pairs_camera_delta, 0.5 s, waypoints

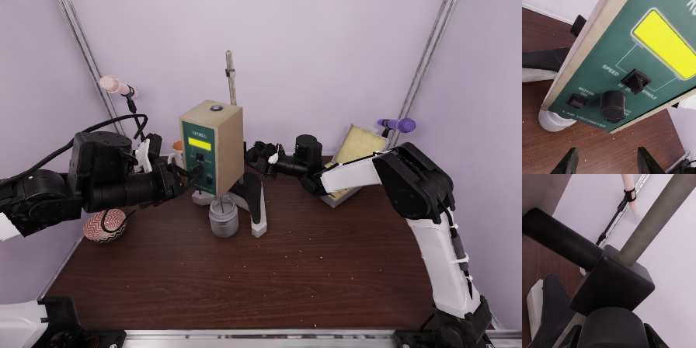R -28 -54 765, -90 -24 36, 33 -92 22, 47. L -165 19 538, 57 -8 82, 77 -31 -57, 46. Camera 641, 0 -77 -63

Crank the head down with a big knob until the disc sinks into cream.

R: position x=+1 y=+3 z=+3 rotation rx=+27.8 ry=+7.0 rz=-10.0 grip=-5 | L: position x=+0 y=+0 z=+0 rotation rx=+0.1 ry=-0.1 rz=+0.1 grip=-1
